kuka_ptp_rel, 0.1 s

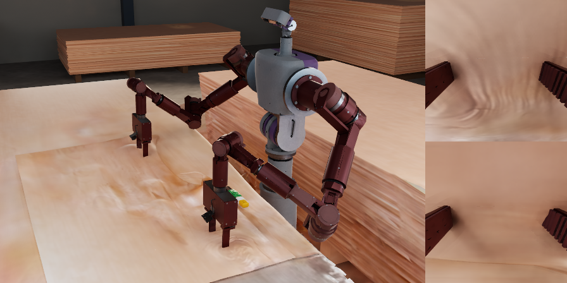R joints 136 -58 -102 -88 40 126 8, 476 -431 15, 2 0 -100, 7 -100 0, 92. L joints 49 57 -48 -109 -55 114 -55, 408 382 16, 1 -1 -100, 7 -100 1, 92. Camera 894 1679 837, -32 -88 -34, -94 34 0

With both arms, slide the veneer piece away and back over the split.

R: PTP_REL {A1 0.08, A2 0.91, A3 -0.86, A4 -0.52, A5 1.52, A6 -0.23, A7 1.00}
L: PTP_REL {A1 0.37, A2 -0.20, A3 -0.11, A4 -0.62, A5 -0.02, A6 0.05, A7 -0.26}
